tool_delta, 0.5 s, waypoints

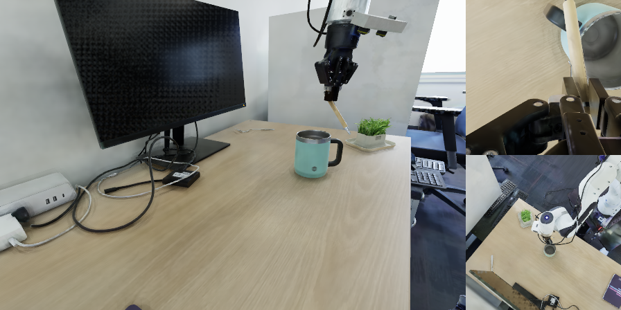R 258 94 613, -8 100 -1, -89 -8 -46, 14. Camera 302, -2 38 93, 100 5 0

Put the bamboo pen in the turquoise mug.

R478556468503462482486
